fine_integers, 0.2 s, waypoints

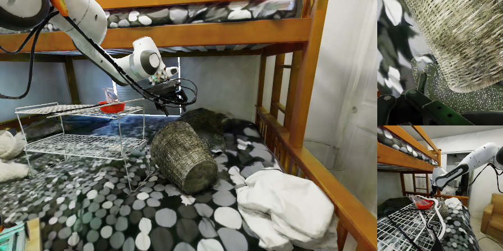R 691 248 328, 41 -4 -91, -59 75 -30, 87. Camera 219 -473 549, 57 76 -31, 80 -61 -2
69139,24754,32769,-9523,25752,-2536,8735

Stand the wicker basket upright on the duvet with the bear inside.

72612,28329,30737,-9551,25997,-2744,8735
